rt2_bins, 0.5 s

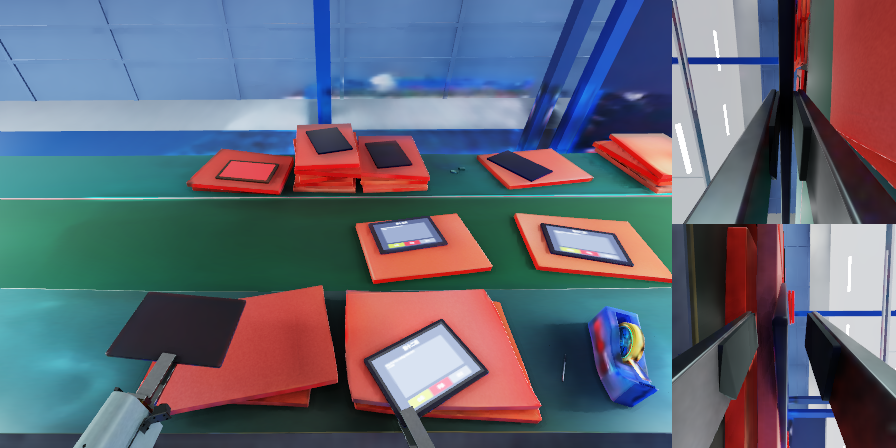R 369 -148 55, 94 35 0, 1 -1 100, 38. L 435 344 177, 99 -17 -1, -1 0 -100, 9. Base. Camera 117 1 807, 77 0 -64, 0 -100 -1

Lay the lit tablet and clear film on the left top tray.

0 133 130 128 128 128 128 145 128 128 128 128 128 128 255 128 128 128
